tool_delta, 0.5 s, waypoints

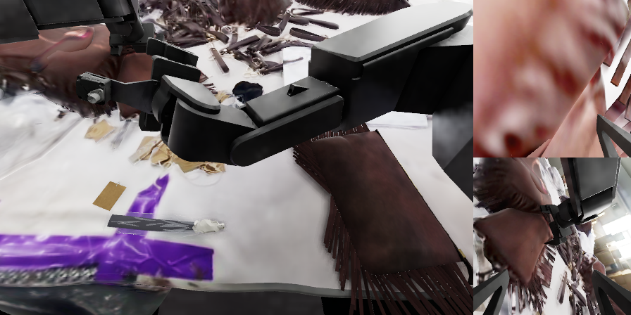R -143 197 281, -56 17 81, 36 -83 42, 85. L -265 308 519, -6 97 24, 99 3 13, 87. Base. Camera 337, 0 86 52, 100 0 0

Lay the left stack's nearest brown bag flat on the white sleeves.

R500500500499500500501 L491499513501497500483 B500500501
